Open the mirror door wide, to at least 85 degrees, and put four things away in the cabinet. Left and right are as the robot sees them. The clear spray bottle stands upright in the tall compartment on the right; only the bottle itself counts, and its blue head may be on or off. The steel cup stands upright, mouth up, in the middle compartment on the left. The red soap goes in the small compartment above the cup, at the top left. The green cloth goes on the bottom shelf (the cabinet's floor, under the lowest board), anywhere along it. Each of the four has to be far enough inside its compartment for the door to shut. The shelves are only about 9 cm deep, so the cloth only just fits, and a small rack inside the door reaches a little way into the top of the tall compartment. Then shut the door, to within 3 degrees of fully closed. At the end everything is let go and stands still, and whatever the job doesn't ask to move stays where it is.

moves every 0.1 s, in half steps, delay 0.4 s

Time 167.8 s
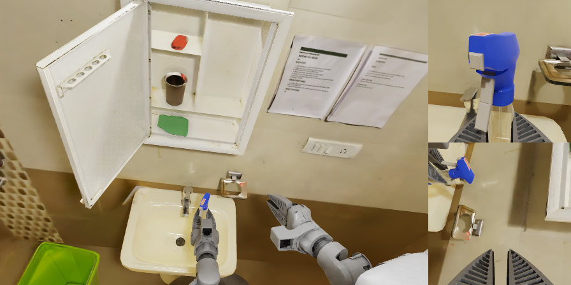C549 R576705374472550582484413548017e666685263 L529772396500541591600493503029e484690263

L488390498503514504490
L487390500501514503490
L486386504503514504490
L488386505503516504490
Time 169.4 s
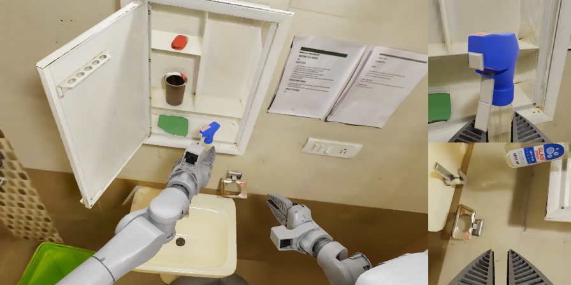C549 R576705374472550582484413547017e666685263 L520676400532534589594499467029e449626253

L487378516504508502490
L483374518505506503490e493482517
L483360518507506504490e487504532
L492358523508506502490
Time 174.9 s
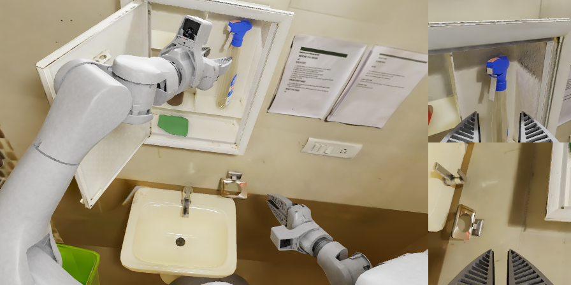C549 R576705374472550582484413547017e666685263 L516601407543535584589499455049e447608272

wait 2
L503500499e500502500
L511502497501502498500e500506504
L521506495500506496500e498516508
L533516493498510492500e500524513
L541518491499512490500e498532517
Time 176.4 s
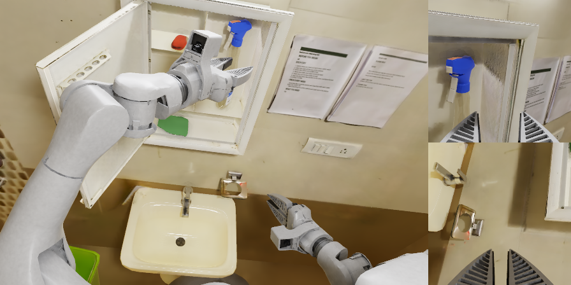C549 R576705374472550582484413547017e666685263 L531602401559526576580487442049e447623275

L474522468498504467500e523602462
L456528467497500464500e530600448
L436536467495496463500e536598433
L418544467494490465500e543592421
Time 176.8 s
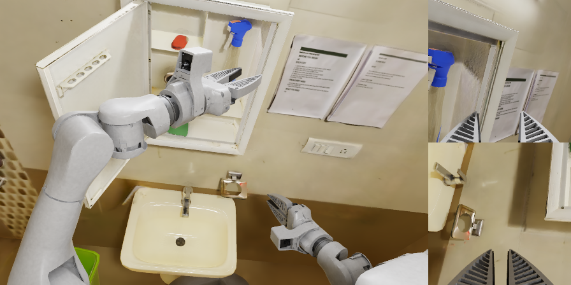C549 R576705374472550582484413547017e666685263 L534603394570511570570472435049e449640273

L404554464493486467500e551582407
L393566458491482470500e556570396
L385576451488478471500e564558387
L383584443487474474500e569542381
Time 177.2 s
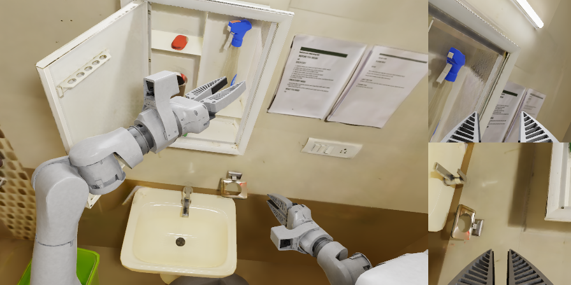C549 R576705374472550582484413547017e666685263 L523604386570493571562456435049e455659261

L383592434486472479500e574526376
L387592427485472482500e574508376
L390594422482470488500e573490383
L399590413480470491500e575478388
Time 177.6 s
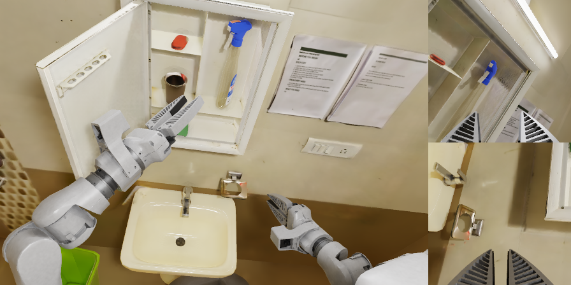C549 R576705374472550582484413547017e666685263 L499613376556483581561442446049e466671240

L407584411481472494500e573466396
L422578410480476496500e567456407
L430570412478476499500e563450418
L442560418478478502500e557448429
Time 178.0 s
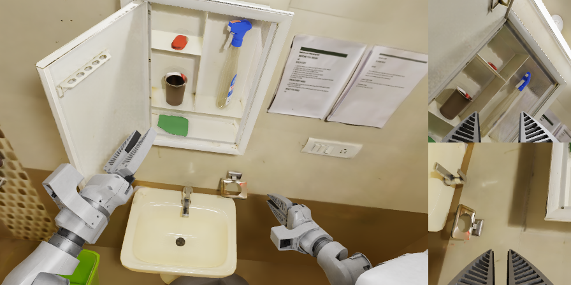C549 R576705374472550582484413547017e666685263 L476628360536486592564432464049e481672217

L456550426481482501500e550450441
L463540434483486502500e544454453
L470532447486488504500e533460464
L481526460490492501500e525470475
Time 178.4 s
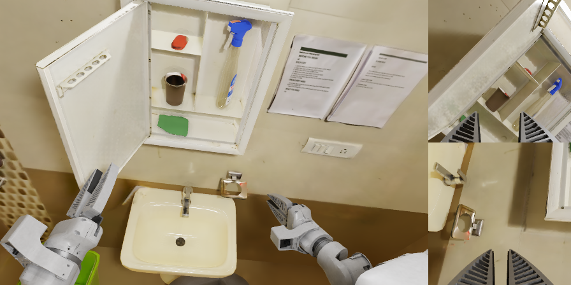C549 R576705374472550582484413547017e666685263 L459640342519498598568428485049e494664199

L488516475493494501500e515482485
L492510489e506492494
L497506496
L499504497
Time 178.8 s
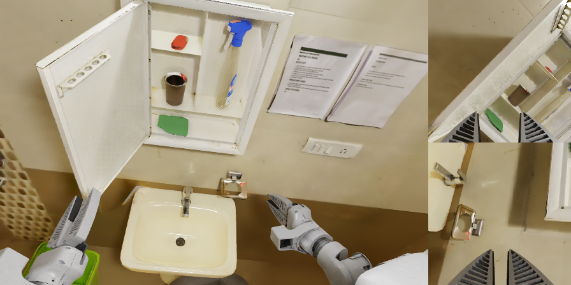C549 R576705374472550582484413547017e666685263 L452646330510507599570429498049e501656190

L499504497
L499504497
L499504497
hold
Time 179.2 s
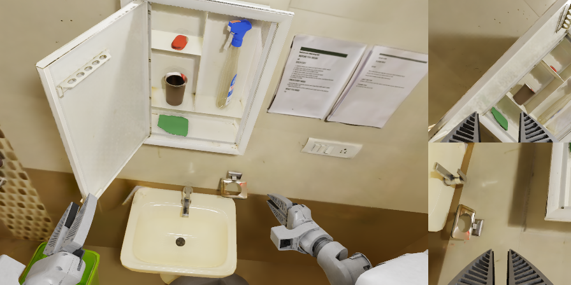C549 R576705374472550582484413547017e666685263 L451648328508509599571429501049e503655189

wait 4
L490502506502498496500e497508505
L464510519510490490500e498532517
L434518537520482479500e501564537
L410532553525474470500e502590556
L405544574526474464500e500602575
L418552592526476460500e501604590
L439552608525480459500e504596598
L461546609520486463500e505582596
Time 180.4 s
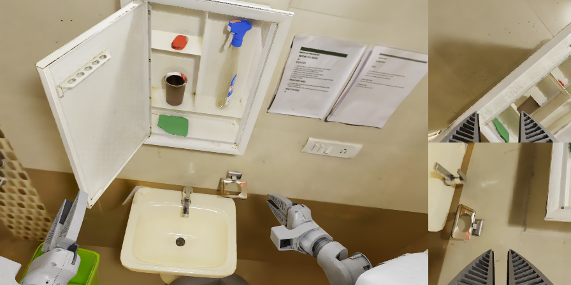C549 R576705374472550582484413547017e666685263 L443653333500502600562421501049e503663194

L481534594515490472500e503560582
L491516563510494482500e503536554
L491502525504496493500e500514525
L492498507
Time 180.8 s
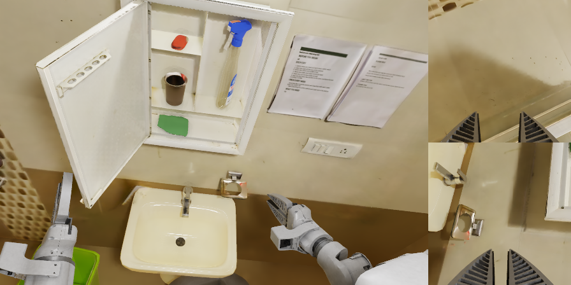C549 R576705374472550582484413547017e666685263 L431666353485489598537407495049e504681210

L495498502
L496498503
hold
hold
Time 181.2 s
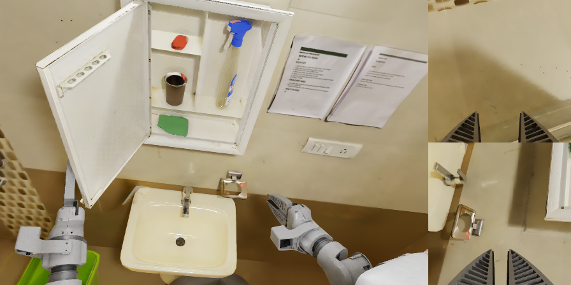C549 R576705374472550582484413547017e666685263 L430670364480486597527404492049e504688219

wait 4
L510500494500496500500
L519500485500492500500
L537502482500496500500
L550504484500504500500
L565506485499512502500
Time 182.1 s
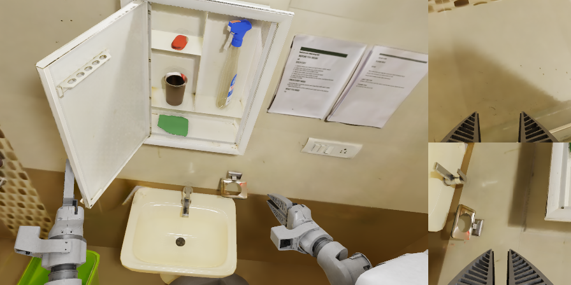C549 R576705374472550582484413547017e666685263 L429669364479485597527404491049e505688219

L577506487498520504500
L580506491496522503500
L577502492498520504500
L579500497498520504500
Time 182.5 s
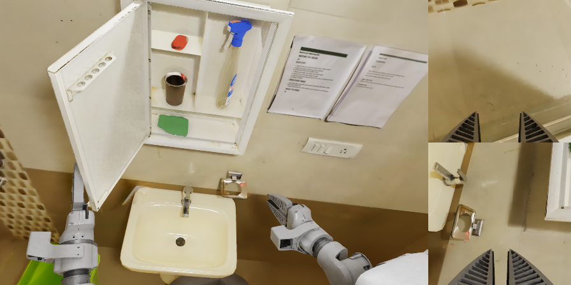C549 R576705374472550582484413547017e666685263 L437669361479485597528404491049e512688216

L580502500497518505500
L581500506497518505500
L581502510498516504500
L579500514497516505500
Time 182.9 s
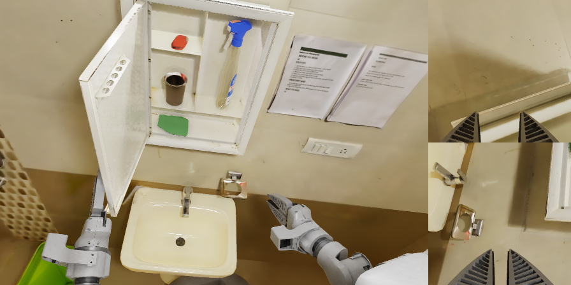C549 R576705374472550582484413547017e666685263 L451670360492486599528405489049e512685211

L577500517499518506500
L576500523497518510500
L574498527497516514500
L572496530496514520500
